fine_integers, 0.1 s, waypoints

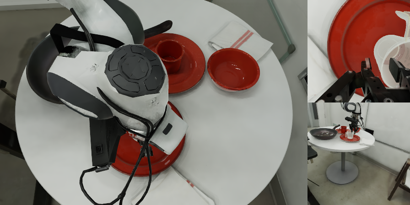R 685 -159 86, -1 9 -100, -10 99 9, 36. Camera 694 -344 640, 4 45 -89, 100 -7 1
68476,-15901,8608,1538,-31314,-1402,3593

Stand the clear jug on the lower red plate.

68129,-15782,10030,1305,-31303,-1419,3551
